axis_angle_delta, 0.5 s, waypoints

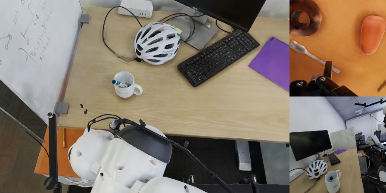R 381 488 -93, 30 10 -95, -44 90 -4, 80. Camera 101 256 965, 46 -1 -89, -2 -100 1

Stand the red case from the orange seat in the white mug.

position: -1.3 2.9 -10.1; rotation: -0.69 0.09 0.72 4.3; gripper: 8.1
